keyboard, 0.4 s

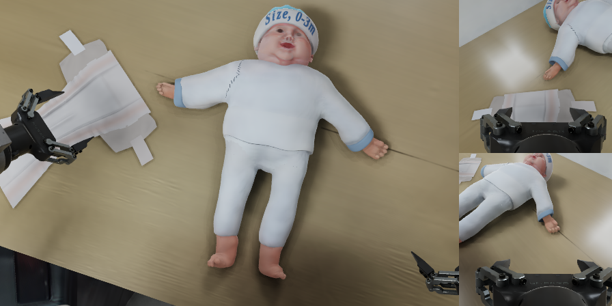R 343 952 61, -35 72 60, 85 -2 52, 103. L -267 967 270, 49 72 50, 54 20 -81, 92. Camera 1090, 0 98 20, 100 0 0

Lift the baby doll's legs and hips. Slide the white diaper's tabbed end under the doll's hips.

R> a29 f2 w16 k4 q15 l3 L> a7 f9 w25 e10 j7 x8
